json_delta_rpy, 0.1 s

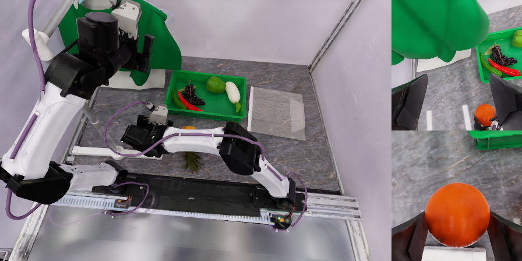R 221 201 93, 85 13 -52, 2 -98 -22, 76. L 300 229 415, 94 -6 -35, -14 -97 -20, 84. Camera -184 13 837, 49 2 -87, 8 -100 2

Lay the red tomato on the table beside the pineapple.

{"right": {"position": {"x": 0.2, "y": -0.5, "z": -6.0}, "rotation": {"roll": -0.2, "pitch": -0.2, "yaw": -0.1}, "grip": 0.43}}
